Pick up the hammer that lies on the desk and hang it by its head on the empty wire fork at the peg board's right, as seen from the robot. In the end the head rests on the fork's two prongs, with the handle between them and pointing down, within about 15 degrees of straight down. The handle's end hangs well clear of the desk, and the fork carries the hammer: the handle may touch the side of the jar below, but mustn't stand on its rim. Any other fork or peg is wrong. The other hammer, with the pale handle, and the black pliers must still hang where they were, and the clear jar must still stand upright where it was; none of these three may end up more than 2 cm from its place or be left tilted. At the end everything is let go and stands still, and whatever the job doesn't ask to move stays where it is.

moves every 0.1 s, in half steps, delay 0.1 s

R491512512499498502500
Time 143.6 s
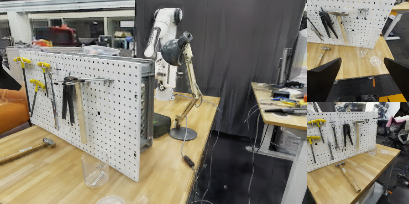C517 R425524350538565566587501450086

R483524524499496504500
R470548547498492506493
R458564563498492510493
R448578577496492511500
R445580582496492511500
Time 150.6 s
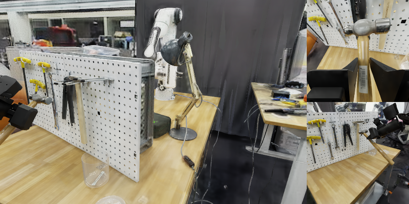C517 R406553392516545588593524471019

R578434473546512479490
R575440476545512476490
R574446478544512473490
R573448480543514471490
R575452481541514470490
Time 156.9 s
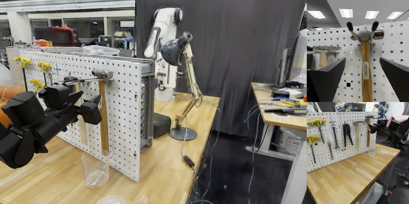C517 R450538395542472586590503457072

R448502432482500508514
R466502453487500506508
R484500479495500502506
R494502493
hold
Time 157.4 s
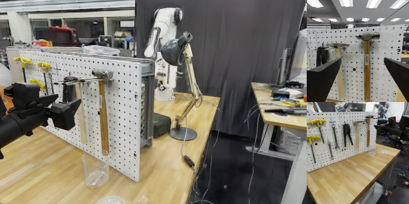C517 R442538384543482588590503457087

hold
hold
hold
hold
hold
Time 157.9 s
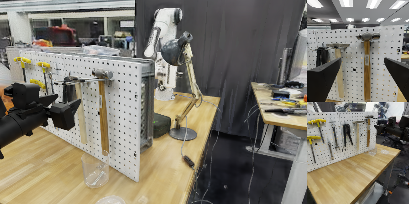C517 R442538384543482588590503457087

hold
hold
hold
hold
hold
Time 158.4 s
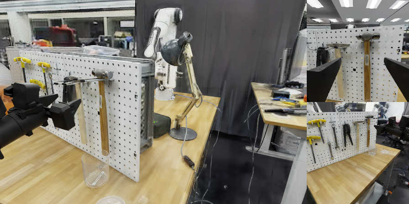C517 R442538384543482588590503457087

hold
hold
hold
hold
hold
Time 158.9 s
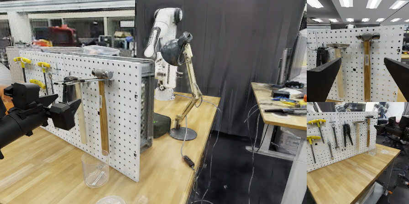C517 R442538384543482588590503457087

done
